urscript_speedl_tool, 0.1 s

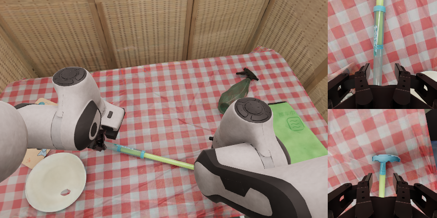R 174 669 214, 0 100 0, -21 0 -98, 38. L -195 667 296, 0 100 0, -21 0 -98, 46. Camera 777, 1 85 53, 100 -1 0

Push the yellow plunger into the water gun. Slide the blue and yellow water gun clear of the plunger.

speedl(in_tool([-0.002, -0.002, 0.028, 0.04, -0.04, 0.06]), a=5) # right
rq_move(141) # right
speedl(in_tool([0.005, -0.015, 0.026, 0.00, 0.00, 0.00]), a=5) # left
rq_move(117) # left
